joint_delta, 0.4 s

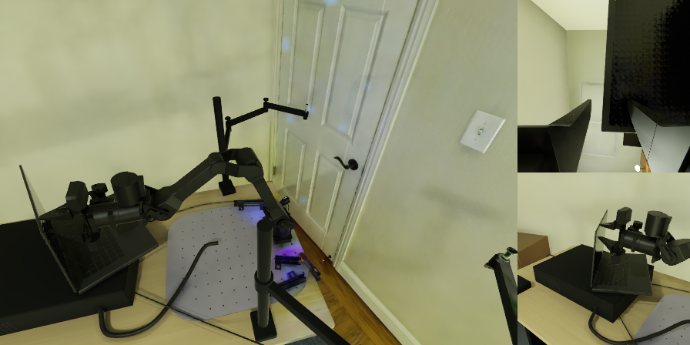R joints 10 112 79 39 -1 90, 587 104 312, 98 18 11, 11 1 -99, 43. Camera 181 561 771, -13 -77 -63, -99 17 0

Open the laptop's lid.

R507544555506500502499
